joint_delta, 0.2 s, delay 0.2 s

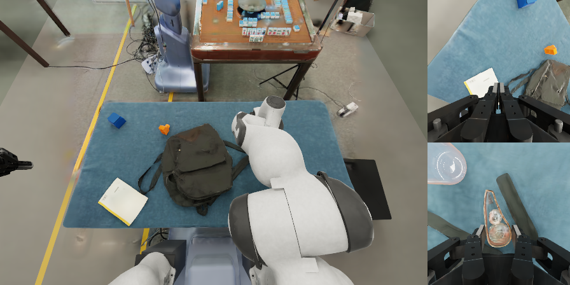R joints 36 35 -35 -116 31 141 -72, 593 -236 58, -1 -1 -100, 15 -99 1, 36. L joints 37 2 18 -110 -23 101 -22, 377 623 345, 22 -35 -91, 57 -71 41, 1. Camera 225 -18 890, 39 1 -92, 0 -100 -1

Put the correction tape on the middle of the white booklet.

R531433467458462485531464 L500500500500500500500499
